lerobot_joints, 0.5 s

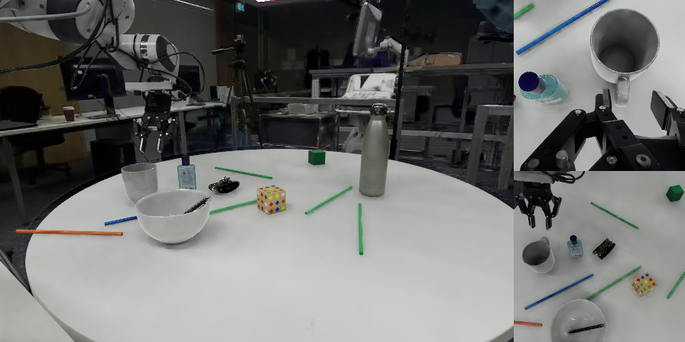R joints 14 58 23 -54 -19 77 1, 571 260 131, -46 -29 -84, -54 84 0, 46. Camera 54 -564 326, 74 61 -28, 63 -78 -2
{"j1.pos": 13.9, "j2.pos": 58.3, "j3.pos": 22.7, "j4.pos": -54.5, "j5.pos": -18.6, "j6.pos": 76.6, "j7.pos": 1.3, "grip.pos": 52}

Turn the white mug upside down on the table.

{"j1.pos": 13.7, "j2.pos": 60.6, "j3.pos": 21.5, "j4.pos": -58.5, "j5.pos": -18.6, "j6.pos": 83.1, "j7.pos": 1.9, "grip.pos": 52}
